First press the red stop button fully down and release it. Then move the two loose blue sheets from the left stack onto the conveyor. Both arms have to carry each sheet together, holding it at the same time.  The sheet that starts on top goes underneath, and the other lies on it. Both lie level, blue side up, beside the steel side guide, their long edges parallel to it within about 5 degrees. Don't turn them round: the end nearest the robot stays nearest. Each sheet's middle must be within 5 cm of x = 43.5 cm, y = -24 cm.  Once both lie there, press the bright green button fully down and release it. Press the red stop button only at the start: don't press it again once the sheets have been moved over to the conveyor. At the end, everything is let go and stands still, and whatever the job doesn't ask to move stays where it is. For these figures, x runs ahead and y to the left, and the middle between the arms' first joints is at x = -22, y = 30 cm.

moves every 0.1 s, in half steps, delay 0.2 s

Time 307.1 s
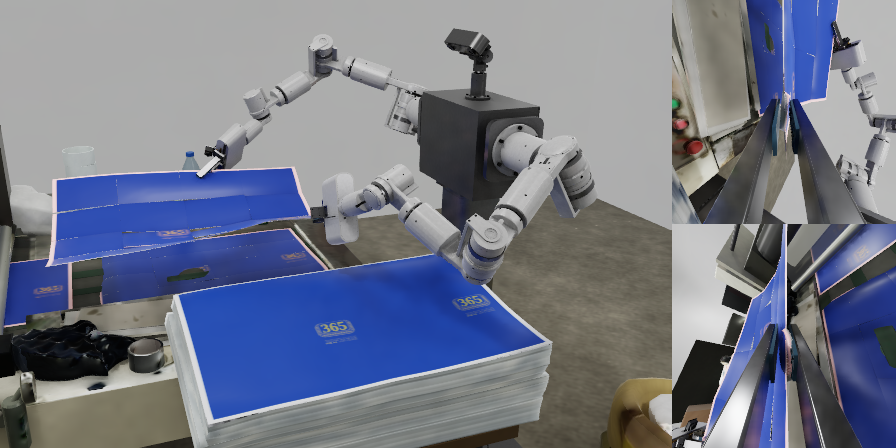C519 R401642750445539426478578558009e495571837 L489646673461543581493411544009e572634568

R499506524 L495506524
R496506530504500501492 L495506527
R496508530506500501492 L497506528498502500492
R497508528 L495506527
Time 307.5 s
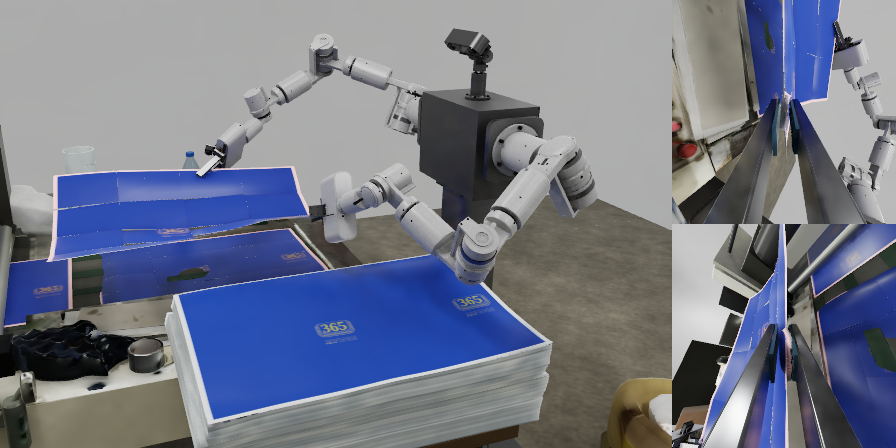C519 R401642755445541427478577560009e496570839 L488647677461544581492411545009e569636573

R497506528504502501492 L495506527e488514532
R497506528 L495506524e490518531
R499510528504502501492 L499510524498500498493
R501514529506502501492 L499512524
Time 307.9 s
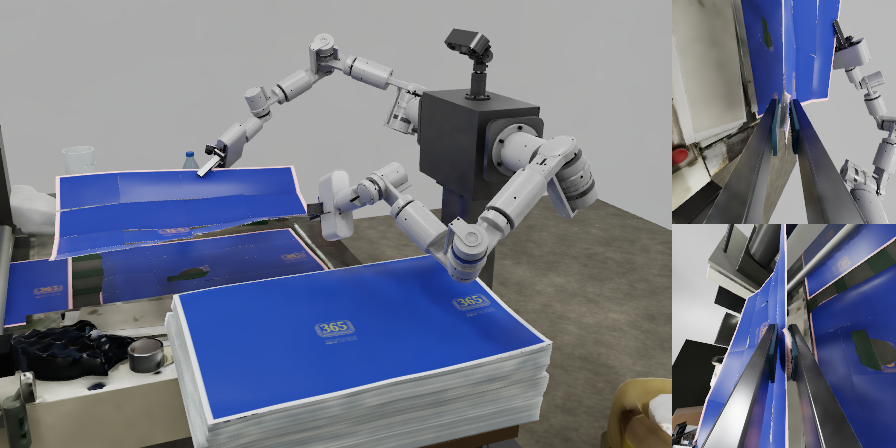C519 R400644761444542429478575562009e496570840 L487648683461545581493411546009e567638578

R501514527 L499512526
R501512527504500501492 L499512526
R501514527506502501492 L499512524498502500492
R501514527 L501512525
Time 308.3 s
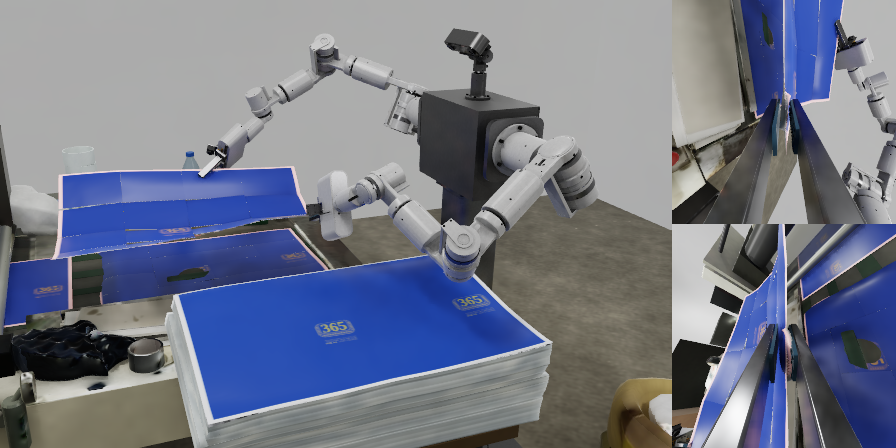C519 R400646766443544431478573565009e498570842 L487650688462546580492412547009e565639582

R501514527504500501492 L501512527e496516530
R503516525504500501492 L501514525e496518530
R503518525504502501492 L502516523498502498492
R503518525504502499492 L502516523
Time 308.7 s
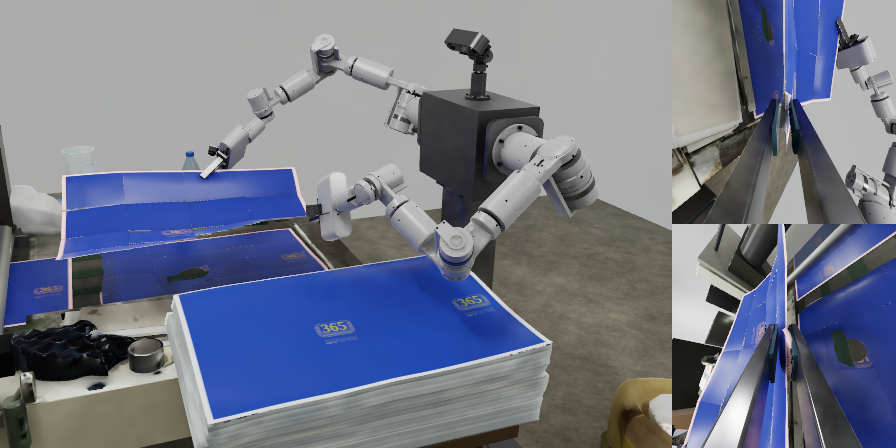C519 R400648771442545432477571567009e498571844 L487653693462547580492412547009e564641587

R503518525504502499492 L504516523
R503518525504500501492 L504516523
R503518525504500501492 L502516523
R504516523504502501492 L502516523
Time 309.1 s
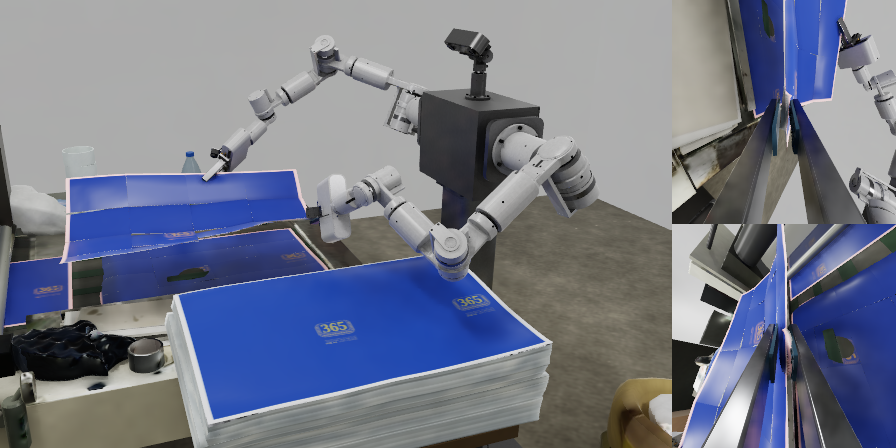C519 R401652776442547434478569569009e499571846 L487656697463548580491413548009e563643591

R504516523506502501492 L502516523498502500492
R503510515 L502508513
R503512515 L502510513
R504516521504500501492 L502514519
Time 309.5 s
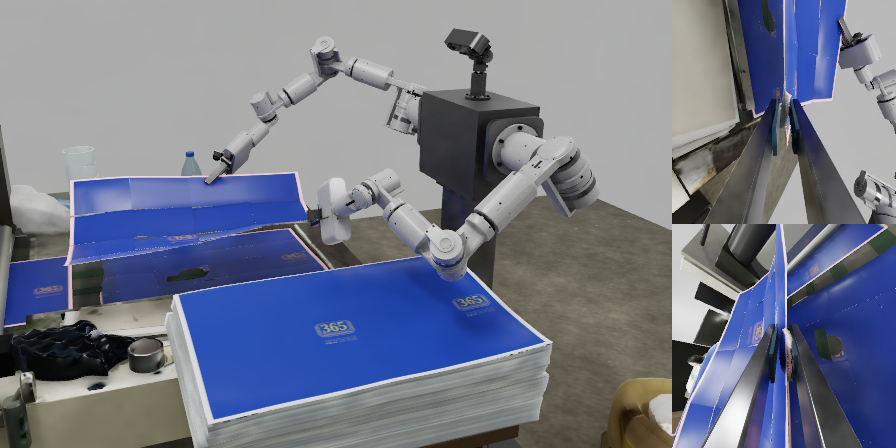C519 R402656780441549436478567571009e500573848 L487659702464548580491413548009e563645595

R504518523 L504516523498500498492
R504518521504502501492 L502516521
R506520522 L502516521
R506518522504500499492 L504516521
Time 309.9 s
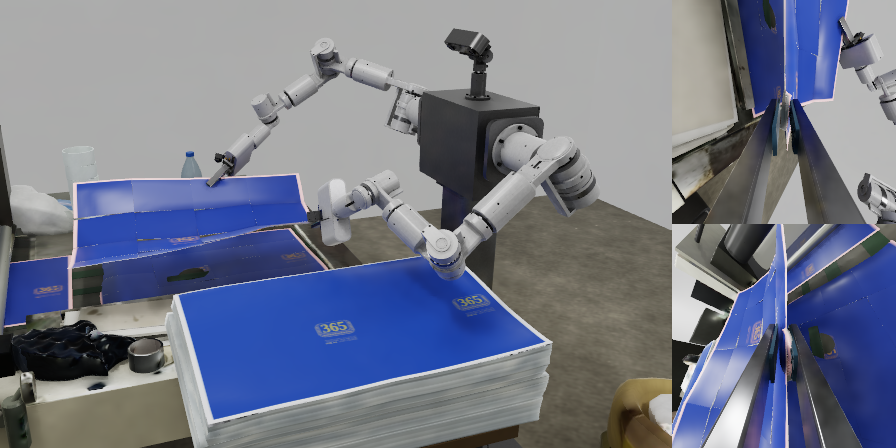C519 R403659785440550437478565573009e501574850 L488662706464549580491413549009e563646598

R506518524 L504516523
R504518523504502501492 L502518523
R501512515 L502510513
R503512515504500501492 L502512513498502500492
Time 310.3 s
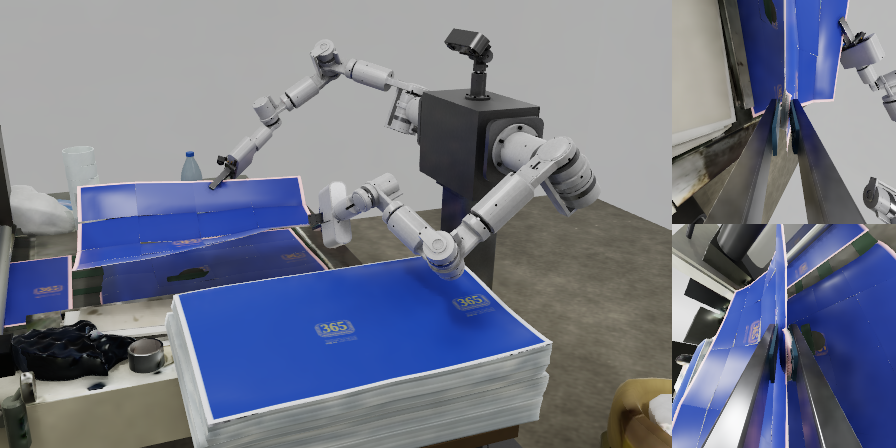C519 R404663789440552439479563575009e502575852 L488666710465549579490414549009e563647601

R505516517 L503516517
R504520521504502499492 L504516521
R506522524 L504518521
R506520522504500501492e508514514 L504520521500502498492
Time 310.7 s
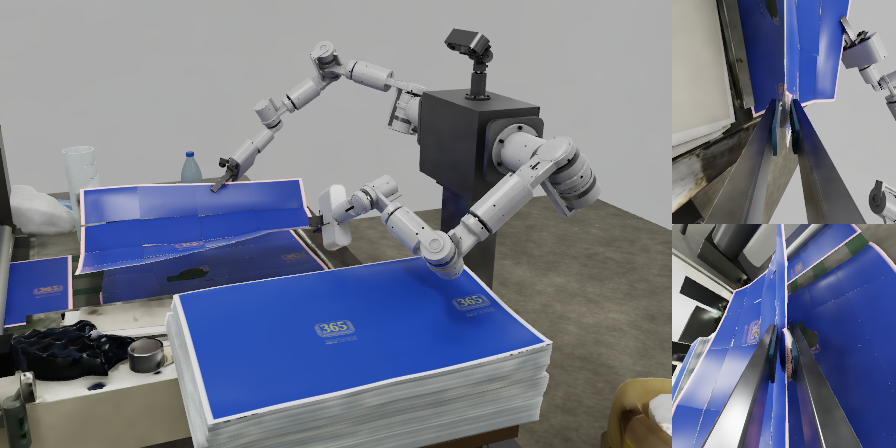C519 R404666792440553441479561576009e502577853 L489669714465550579490414550009e563648604

R506520524506500501492 L504520521
R504520523 L504518521
R504520521504502501492 L504518521
R506522522 L502520519
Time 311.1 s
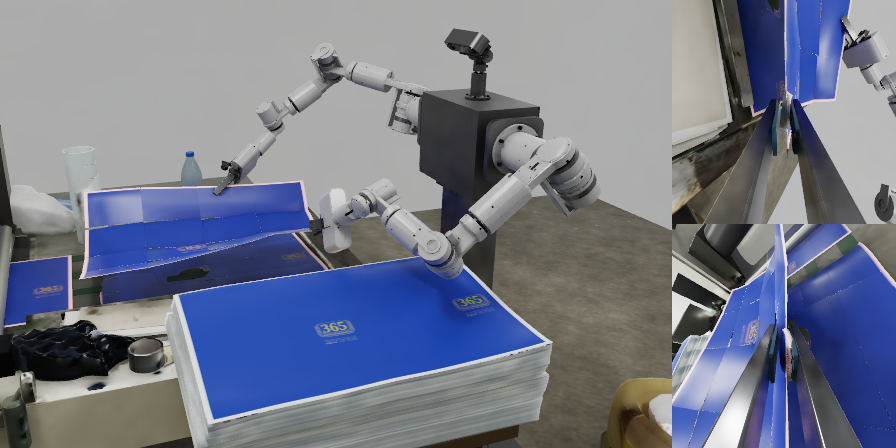C519 R406670797439555442479559578009e503579855 L489673718466550580490414550009e563650608

R506522520504500501492 L504520519
R506522520504500499492 L504520519
R506522520504502499492 L504520519
R506522520504502501492 L504520519
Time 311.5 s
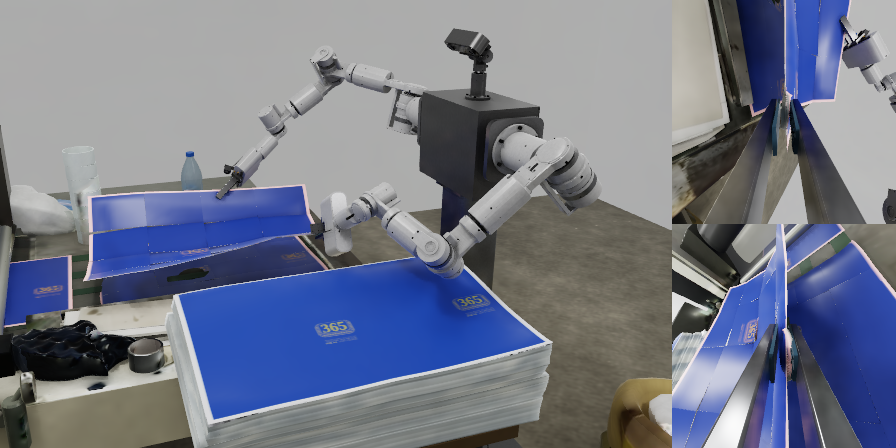C519 R407674800439556444479557580009e504581857 L490677722466550580490414550009e564651611

R506522522504500501492 L504522519498502498492
R506522522504500501492 L504522519e496496511
R504522519504502501492 L504518519
R504514513 L502512511
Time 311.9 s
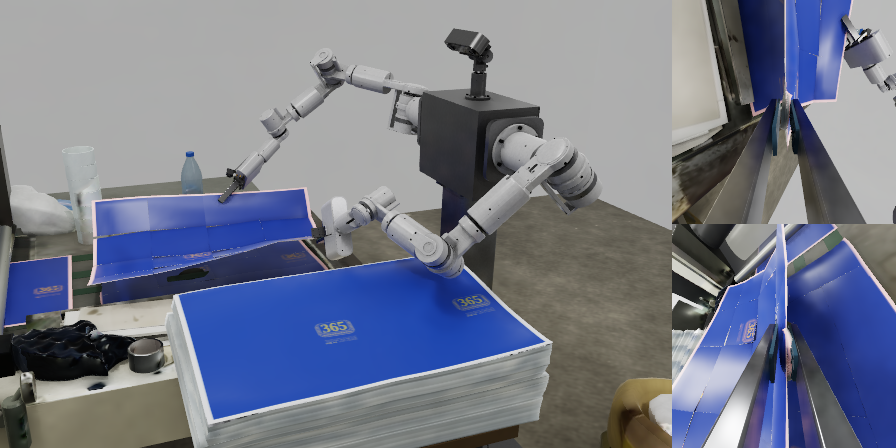C519 R408678804439557446479555581009e505583858 L491681725467551580490414550009e565652614

R504514511504500501492 L502512511
R505520515 L503518515
R506524520504500499492 L504522519
R506524522 L504522519
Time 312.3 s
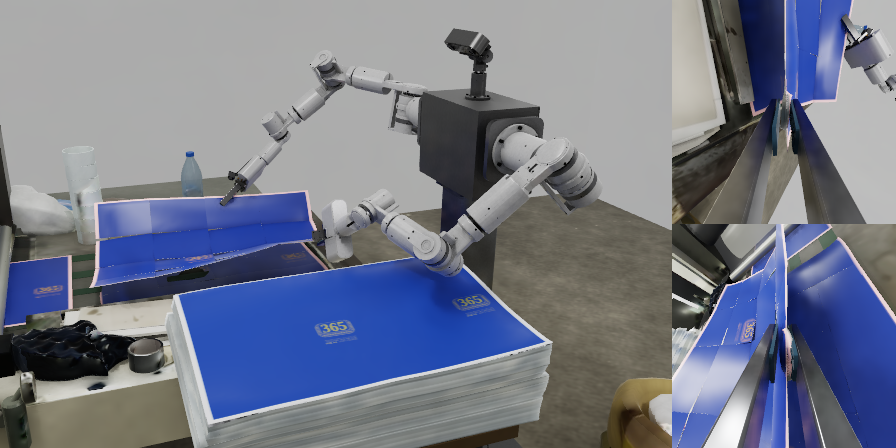C519 R409682807438558448479552583009e505585859 L491684728467551580489414551009e565652616

R505520517504502501492 L504520519
R506524520 L504520519e498496510
R506522520504502501492 L505522517500502500492e497494507
R507524518 L505522517
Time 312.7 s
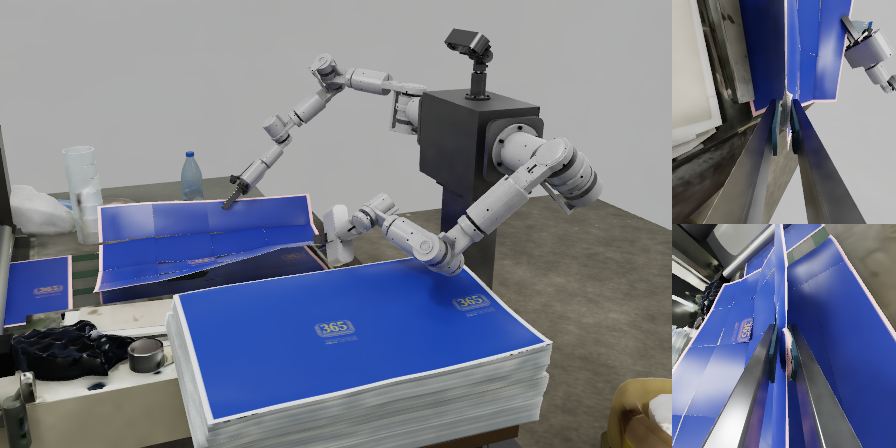C519 R410687811437560450480550584009e506588861 L492690733468551580489414551009e566654620

R504514513 L504512511
R504514513504500499492 L502510511
R505520515 L503518515
R507522518504500501492 L504520519
